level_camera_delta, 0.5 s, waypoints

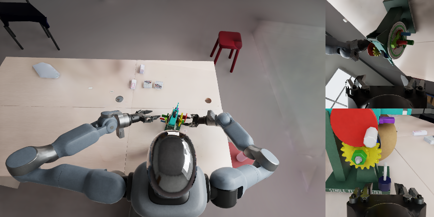R 161 1206 628, -83 50 23, 26 0 96, 49. L -31 957 546, 79 42 45, -61 46 65, 80. Camera 1247, 1 85 52, 100 -1 0

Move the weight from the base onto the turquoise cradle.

R489509506500500500499 L500500500500500500501
